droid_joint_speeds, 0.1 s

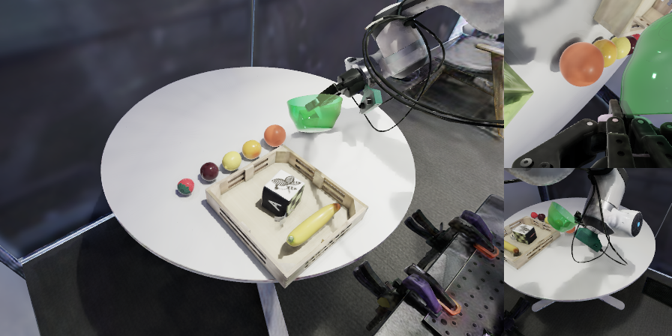R joints -46 62 26 -81 47 113 -76, 688 -106 129, 29 87 -41, -46 50 74, 5. Camera 225 498 612, 54 -44 -71, -62 -78 1

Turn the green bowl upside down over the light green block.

[0.04, 0.20, -0.12, 0.20, 0.26, -0.32, 1.44, 1.00]
